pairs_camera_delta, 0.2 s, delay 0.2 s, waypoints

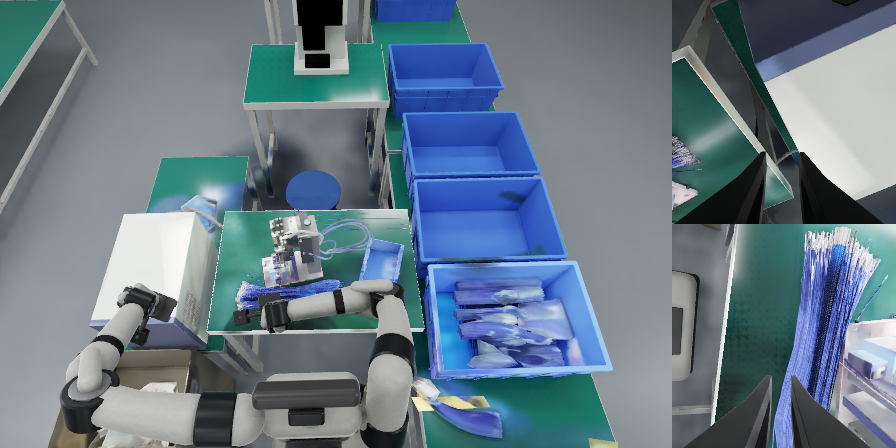R -215 281 1200, -26 24 94, -20 -96 19, 12. L -523 251 1138, -15 26 95, -93 -38 -5, 20. Camera 1288, 0 -53 -85

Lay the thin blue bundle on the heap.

R: position x=+10 y=+3 z=-4 rotation rx=+0.0 ry=-0.9 rz=+0.2 grip=+1 | L: position x=+0 y=+0 z=+0 rotation rx=+0.0 ry=+0.0 rz=+0.1 grip=+1
